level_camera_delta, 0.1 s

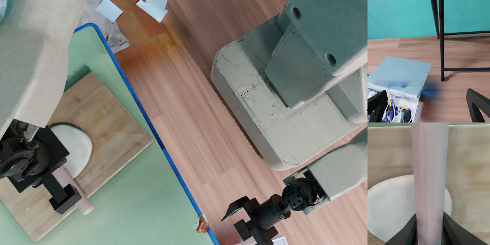R -254 716 68, -1 100 -1, -76 -1 -65, 27. L 132 993 -86, -63 62 -47, -51 13 85, 89. Base. Camera 763, 0 98 20, 100 0 0

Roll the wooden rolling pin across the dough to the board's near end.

R517500515500501500485 L500500500 B500500500
